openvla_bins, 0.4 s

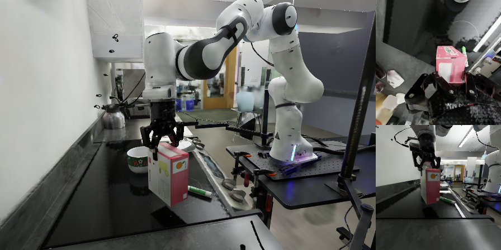R -69 92 613, 4 99 17, 77 -13 63, 63. Camera 418, 0 -97 -25

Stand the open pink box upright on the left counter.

128 129 128 129 128 127 64
